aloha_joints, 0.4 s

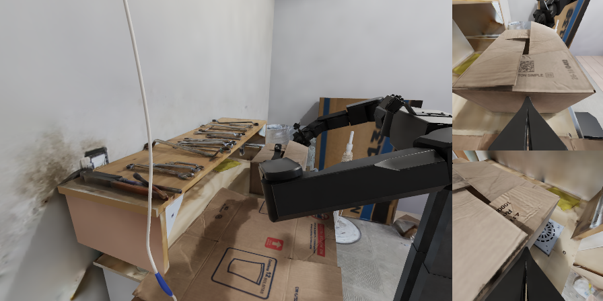R joints -92 88 112 -85 -73 39 9, 406 -457 151, 63 51 -59, 64 -77 2, 0. L joints 76 -21 -98 89 71 -17 -10, 424 -116 145, 4 -92 -40, -100 -4 -2, 0. Camera 288 771 529, 37 -87 -32, -92 -39 0
[1.326, -0.369, -1.713, 1.554, 1.247, -0.296, -0.166, 0.00, -1.604, 1.537, 1.955, -1.483, -1.272, 0.682, 0.160, 0.00]

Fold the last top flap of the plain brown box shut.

[1.326, -0.343, -1.711, 1.427, 1.265, -0.389, -0.124, 0.00, -1.589, 1.502, 1.973, -1.536, -1.277, 0.636, 0.128, 0.00]
